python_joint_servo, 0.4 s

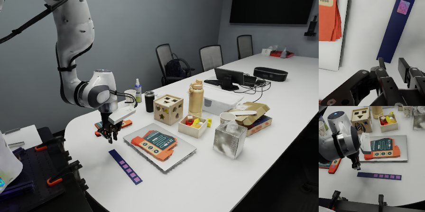R joints 2 33 2 -144 -22 177 -80, 421 66 84, -1 0 -100, -97 -26 1, 27. Camera 123 -661 629, 57 69 -44, 77 -64 -2
arm.servo_j([0.036, 0.581, 0.030, -2.508, -0.388, 3.082, -1.403])
arm.gripper.move(0.027)

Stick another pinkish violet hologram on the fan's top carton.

arm.servo_j([-0.082, 0.688, -0.043, -2.499, -0.337, 3.194, -1.334])
arm.gripper.move(0.028)
